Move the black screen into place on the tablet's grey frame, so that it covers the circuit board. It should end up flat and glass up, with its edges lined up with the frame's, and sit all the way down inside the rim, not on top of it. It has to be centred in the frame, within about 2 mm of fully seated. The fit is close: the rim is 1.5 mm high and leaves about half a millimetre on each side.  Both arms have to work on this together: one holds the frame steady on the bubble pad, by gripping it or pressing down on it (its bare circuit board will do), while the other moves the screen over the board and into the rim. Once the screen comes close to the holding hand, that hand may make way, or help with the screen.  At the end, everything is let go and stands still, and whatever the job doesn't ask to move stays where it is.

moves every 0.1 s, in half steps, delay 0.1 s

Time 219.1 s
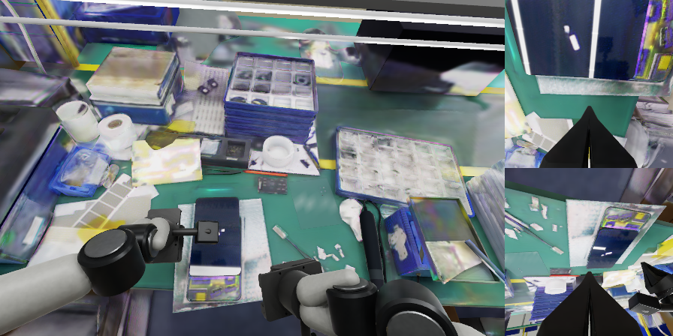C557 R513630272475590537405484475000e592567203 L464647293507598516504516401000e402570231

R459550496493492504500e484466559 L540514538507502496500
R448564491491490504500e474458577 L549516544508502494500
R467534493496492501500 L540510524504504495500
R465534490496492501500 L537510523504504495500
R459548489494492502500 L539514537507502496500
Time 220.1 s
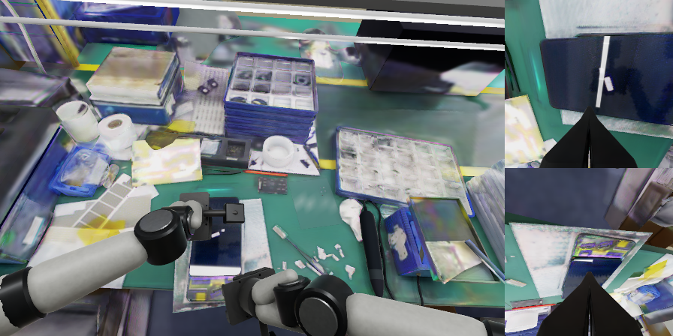C557 R497650269468591525409477466000e580557226 L476654308510597523505522403000e415579238

R478526488497496502500e464476540 L527506516504502495500
R484518491 L523504513
R484514491497496499500 L518504512
R487512492e473484525 L518502509
R488512493497498502500e472480526 L517502508
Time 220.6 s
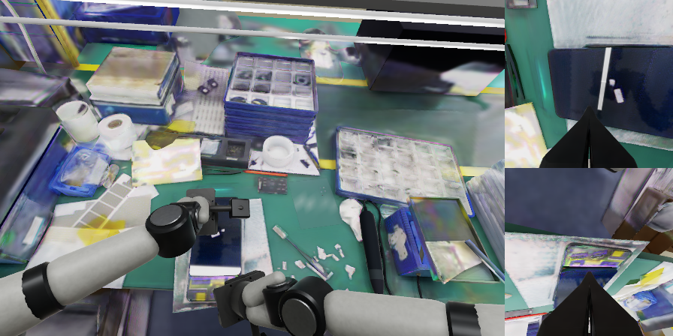C557 R492655268466591523410475464000e574555233 L480656311512596524505524403000e419581240

R491512494 L517502508503502498500
R490512492 L517502508
R491512494 L517502508
R492510496e483494514 L513500508
R494504499e484490513 L512498504
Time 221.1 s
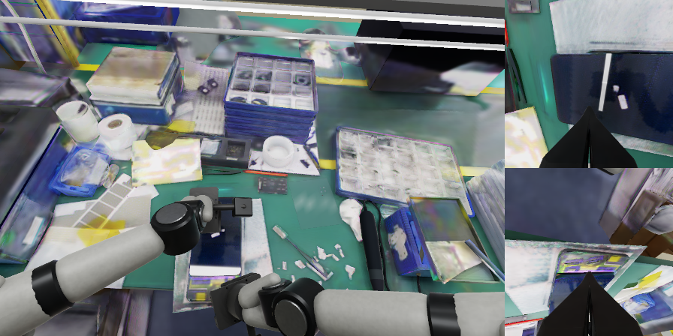C557 R491657267465591521411474463000e571553236 L481656313512596525505524403000e420582240

R498502497 L510498501
R498502497 L510498501
R499504496 L510498501
R498504494 L510498501
R498504497 L510498501
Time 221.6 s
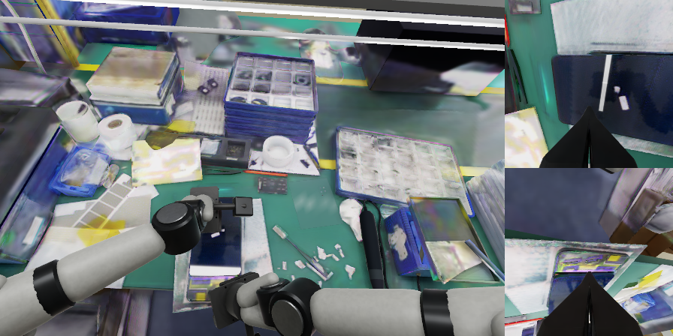C557 R490657268465591522411475463000e569552237 L481656313512596525505524403000e421582240

L507498503
L504498502
hold
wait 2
R502512499 L506512501
R502524499 L508520502
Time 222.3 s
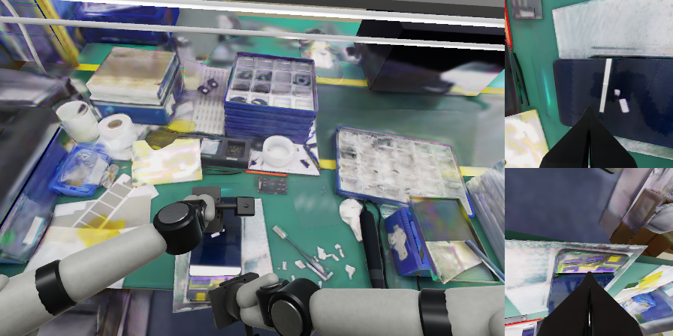C557 R490657267465591522411474463000e569552238 L483656313513596526504525403000e421583240

R503522501 L507520500
R502516503 L503516501
R502514503 L502514503
R504516502 L501514502
R504516502 L501514502
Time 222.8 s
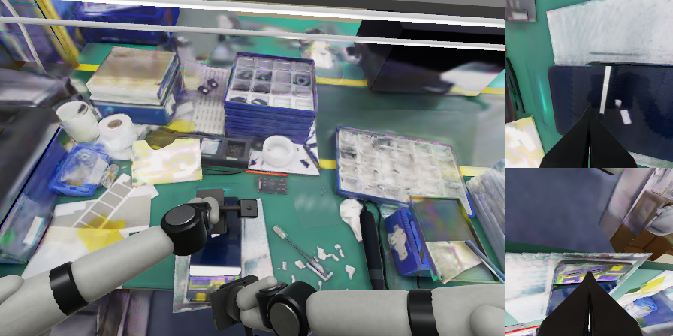C557 R490662267465591521411474463000e568555239 L484660314513596525504525403000e424585241

R503514505e489500509 L500512500
R502510503e489498509 L498510501
R502508503 L497510499
R502510503 L496512501
R503510505 L497510499
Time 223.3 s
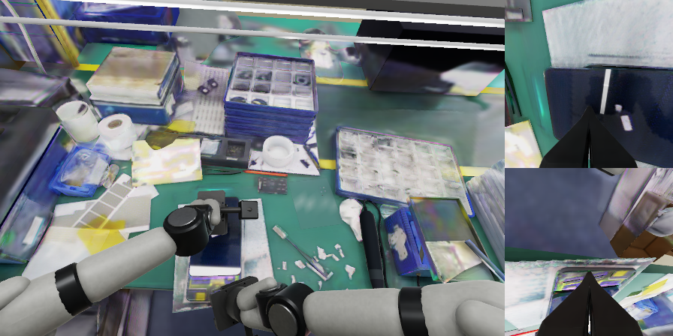C557 R490664267464591521411474463000e566556240 L485662314513596526504525403000e424586240

R505510504 L496510498
R506508501 L495510496
R506508501 L494510494
R506508501 L494510494
R506508501 L495510496
R506508501 L493508497
R506508501 L493508497
R506508501 L495508496
R506508501 L497508495
R506508501 L495508496
R506508501 L498506497
R506508501 L498506497
R506508501 L495508496
R506508501 L495508496
R506508501 L497506495
R506508501 L498506497
R506508501 L498508497
R506508501 L497508492
R506508501 L497508488
R506508501 L498508479
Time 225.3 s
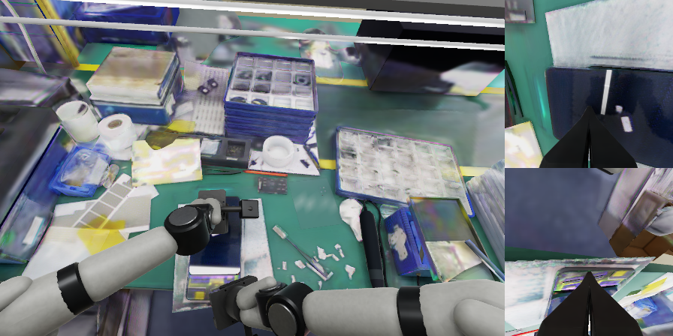C557 R489664267463591521411473463000e566556240 L485662315514595526504526404000e425586240

R506508501 L499506469
R506508501 L496510462
R506508501 L499510462
R506508501 L499510462
R506508501 L499510460
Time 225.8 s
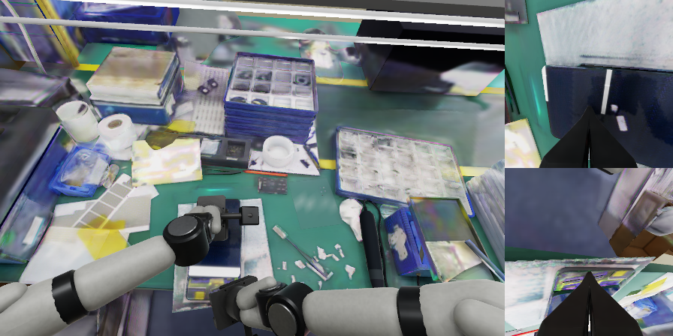C557 R489664267463591521411473463000e566556240 L485662310513595528504528404000e422587239

R506508501 L498510461
R506508501 L498510461
R506508501 L499508469
R506508501 L498510472
R506508501 L500508471
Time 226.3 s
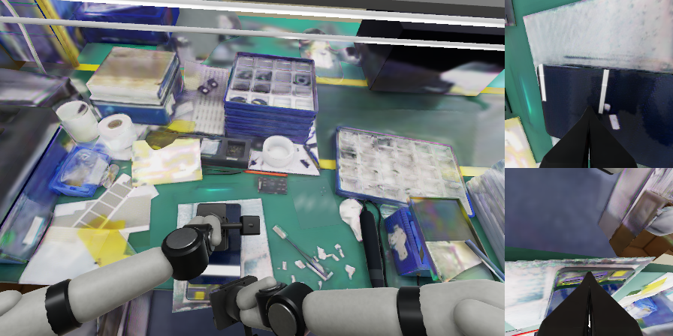C557 R489664267463591521411473463000e566556240 L486662305513595528504528404000e420588238

R506508501 L498510468
R506508501 L498510475
R506508501 L498510475
R506508501 L498508472
R506508501 L497510471
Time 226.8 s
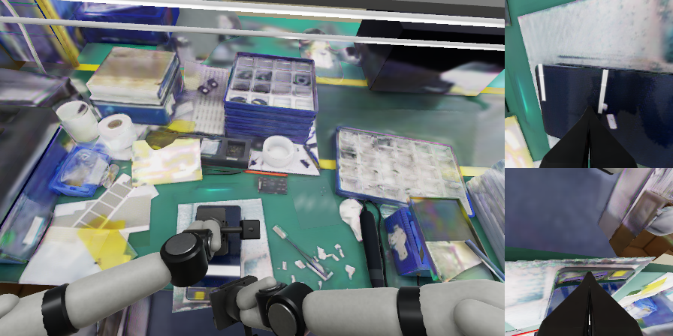C557 R489664267463591521411473463000e566556240 L486662303513595528505528404000e419588237

R506508501 L497510471
R506508501 L498510475
R506508501 L498510479
R506508501 L499508481
R506508501 L498508482
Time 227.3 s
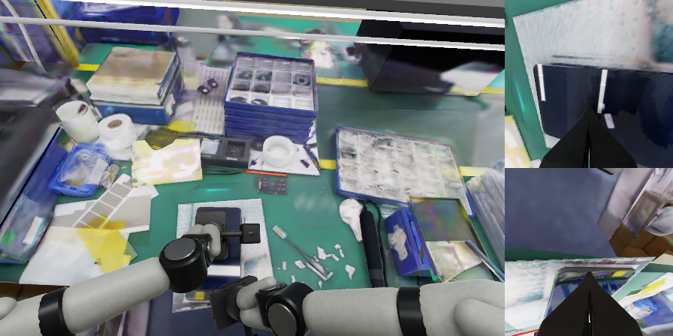C557 R489664267463591521411473463000e566556240 L486662301513595528505528404000e418588236

R506508501 L498510482
R506508501 L498510482
R506508501 L499508484
R506508501 L498508487
R506508501 L499508488
R506508501 L499508488
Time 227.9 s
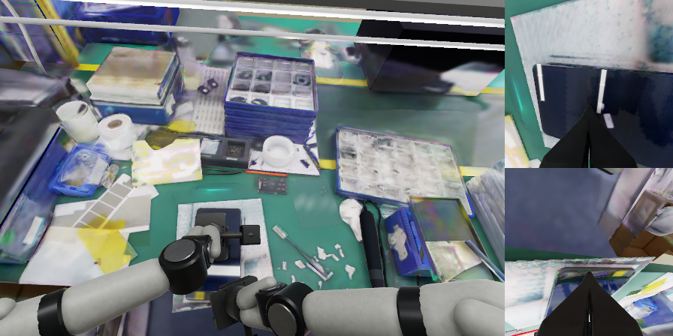C557 R489664267463591521411473463000e566556240 L486662300513595528505528404000e418588236

R506508501 L499506488
R506508501 L501508490
R506508501 L499508488
R506508501 L502506489
R506508501 L501506490
R506508501 L501506490
R506508501 L501506490
R506508501 L501506490
R506508501 L501506490
R506496501 L501506490
R506484501 L501506490
R506484491 L501506490
R505488482 L499506491
R505500475 L499506491
R503508476 L500506493
R506516487 L500506493
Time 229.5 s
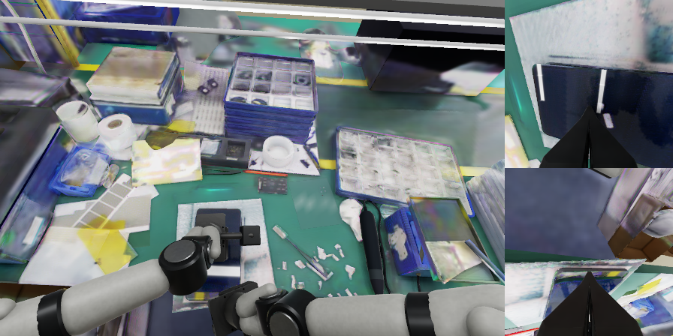C557 R490662264464591521411473463000e567554239 L486662300513595528505527404000e418588236

R504520492 L502506492
R504514499 L502506489
R506506501 L502506484
R506502506 L501508476
R506502506 L499510469
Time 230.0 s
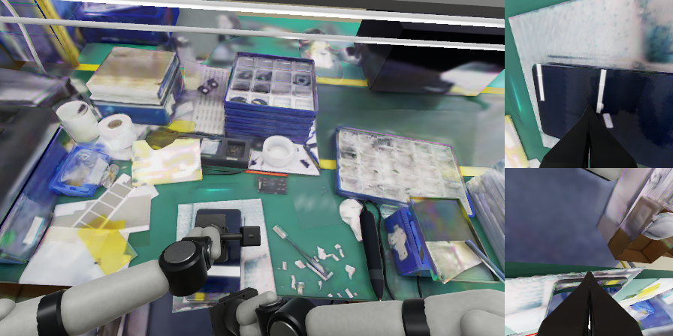C557 R489664261464591520411473463000e568556239 L486662299513595528504527404000e418588236

R504500507 L498510468
R504500507 L499508467
R504502507 L501506468
R505502504 L498508468
R503500505 L498508468
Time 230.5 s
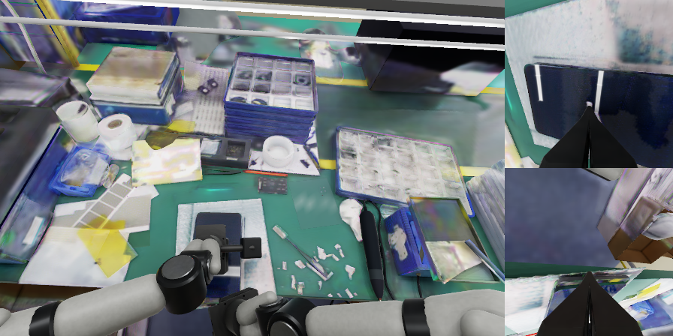C557 R489664261464591520411473463000e568556239 L486662293513595527504527404000e416589234

R503500505 L498508468
R505502504 L498508468
R504502502 L499508469
R504502502 L498508475
R502502503 L497508481
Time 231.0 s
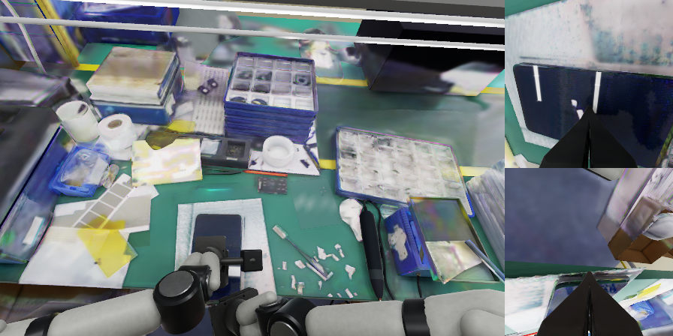C557 R490664261464591521411473463000e568556239 L487662287514595527504527404000e414590232

R502502503 L496508483
R503500505 L497508488
R503500505 L497500492
R502502503 L497494492
R506496498 L498480497
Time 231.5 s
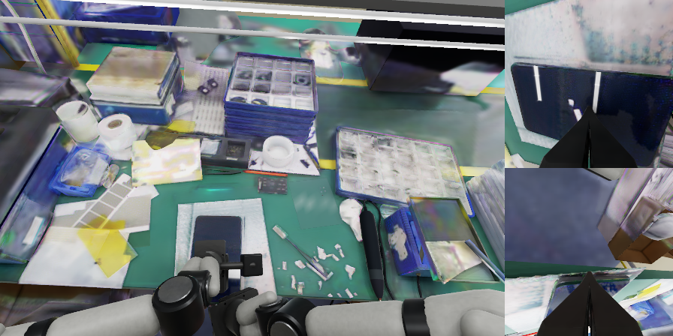C557 R490664261464591521411473463000e568556239 L487662284514595527504526404000e413590232

R507490493 L496470501
R505492489 L495472511
R506470487 L498458526507500500500
R512450482 L501444531509500499500
R507462488 L503450529512500499500
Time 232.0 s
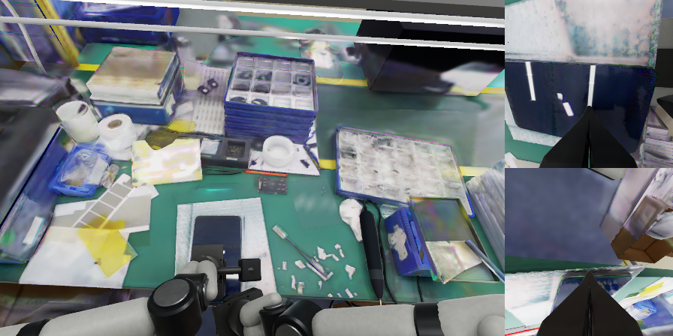C557 R493661261467592522410476463000e570555237 L486661280513597521504521402000e412589232

R497486492497500507500e516502484 L500466529510500501500
R492500484495496503500e491488508 L499478527509500499500
R488496486498496504500 L500478529509500499500
R488494489499496506500 L501478526509500499500
R489494488498496504500 L505478526509500499500
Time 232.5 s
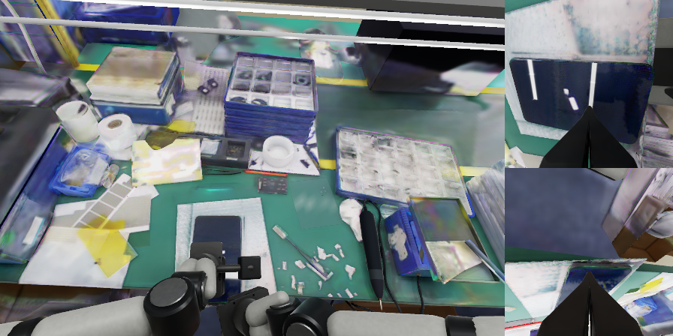C557 R495658261467592522410476464000e576556232 L485658281512597522504522403000e412587232

R492496491 L504482521507500500500
R494498494 L503488512
R497500495 L503492508
R498498497 L502496503
L502498503
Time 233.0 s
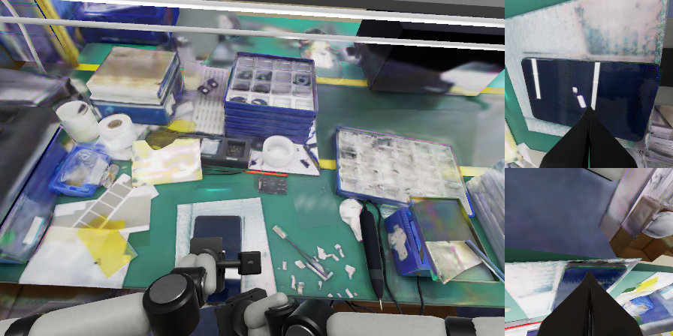C557 R493658260465591522411475463000e576556232 L485656284512596525504524403000e412586233

hold
hold
hold
hold
R519474497500500500540 L479482512490500499540
R539448493500500500540 L459466525480500499540
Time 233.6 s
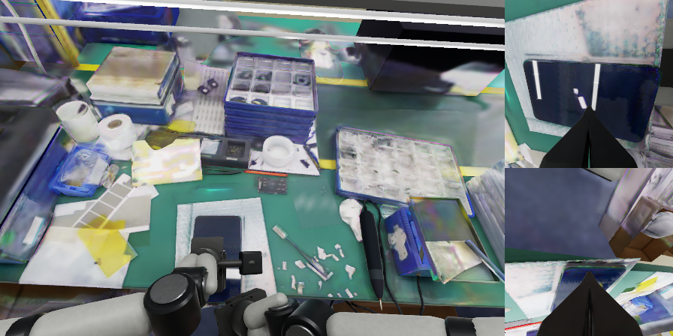C557 R493657259465591520411474462005e577557229 L486655284513596524504523403004e411585233

R556438501501508502540 L443454538477500501540
R557440498500506500540 L437462532476500504540
R552438499502506499540 L442464524475502502540
R552438499503506501532 L442460529477500501533
R534464501503504501515 L462476518486498500516
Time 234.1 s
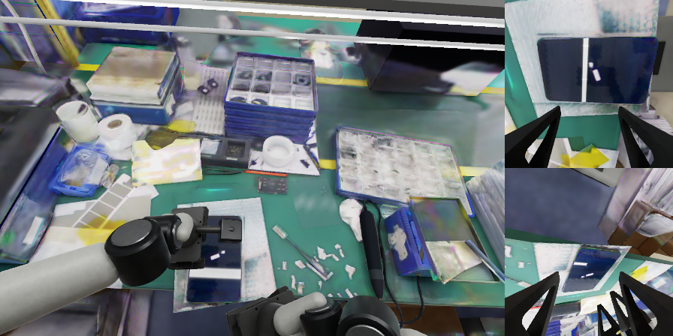C557 R504641257464591519412473462080e590570206 L475644291514599504502504400079e408572235

R515492504502504499505 L482496505496498501506
R504504502 L499510491
R504504502 L499510488
R503504501 L499508491
R503504501 L499508491
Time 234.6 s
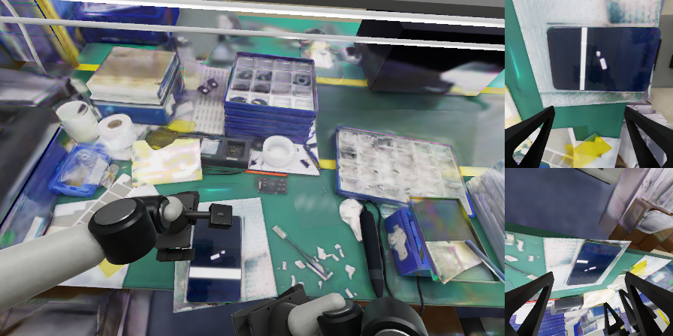C557 R507637257464591521411473463090e592572200 L471641294514599502503502400089e407568235

L500508493
L498506494
L498502497
hold
hold
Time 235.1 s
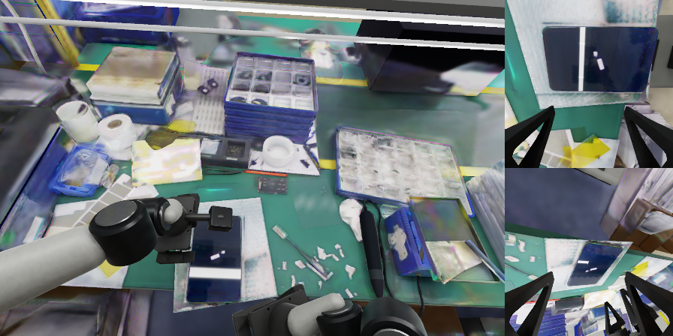C557 R508638257465591521411474463090e592572200 L471642293514599501503501400089e407568235

hold
hold
hold
hold
hold
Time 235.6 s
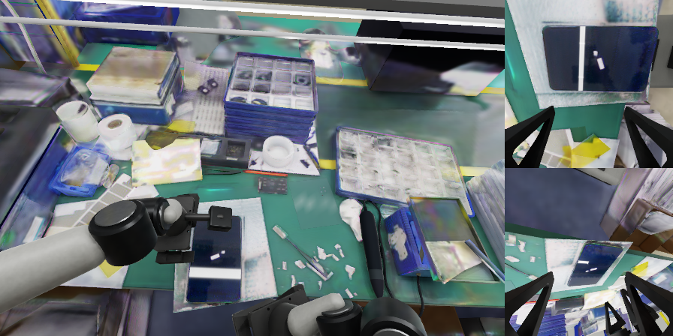C557 R508638257465591521411474463090e592572200 L471642293514599501503501400089e407568235

hold
hold
hold
hold
hold
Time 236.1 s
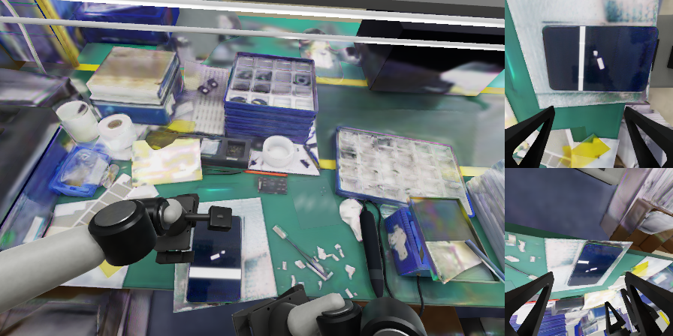C557 R508638257465591521411474463090e592572200 L471642293514599501503501400089e407568235

hold
hold
hold
hold
hold
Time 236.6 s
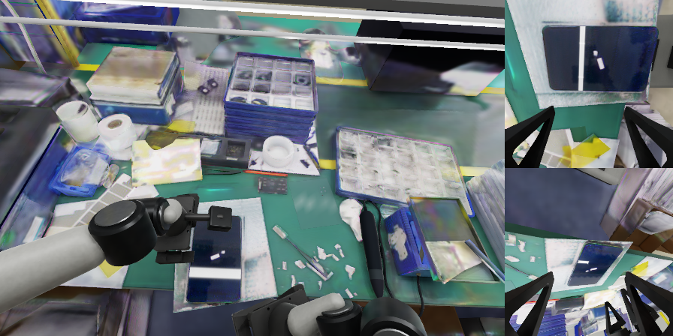C557 R508638257465591521411474463090e592572200 L471642293514599501503501400089e407568235

done
